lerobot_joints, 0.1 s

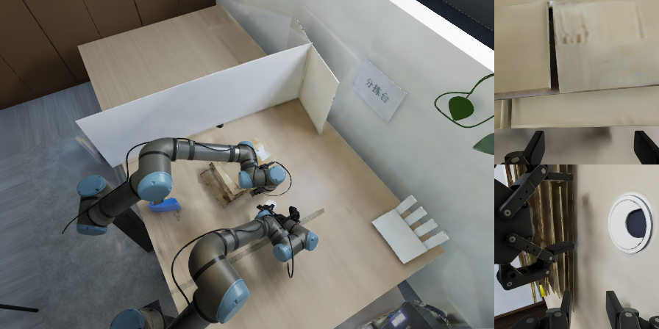R joints -80 -141 -79 -70 154 -16, 655 -75 47, -29 86 -43, 4 -43 -90, 38. L joints -106 -143 -59 -75 105 -112, 720 27 25, -3 30 -95, 100 7 0, 88. Camera 357 -516 1342, 24 46 -85, 89 -45 0
{"right_j1.pos": -79.6, "right_j2.pos": -141.0, "right_j3.pos": -79.2, "right_j4.pos": -69.6, "right_j5.pos": 154.2, "right_j6.pos": -15.6, "right_grip.pos": 44, "left_j1.pos": -106.4, "left_j2.pos": -142.5, "left_j3.pos": -59.4, "left_j4.pos": -75.3, "left_j5.pos": 105.0, "left_j6.pos": -112.0, "left_grip.pos": 100}

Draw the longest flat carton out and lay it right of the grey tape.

{"right_j1.pos": -78.8, "right_j2.pos": -140.6, "right_j3.pos": -80.9, "right_j4.pos": -64.9, "right_j5.pos": 154.3, "right_j6.pos": -12.2, "right_grip.pos": 43, "left_j1.pos": -105.5, "left_j2.pos": -141.4, "left_j3.pos": -61.5, "left_j4.pos": -73.9, "left_j5.pos": 105.1, "left_j6.pos": -111.1, "left_grip.pos": 100}
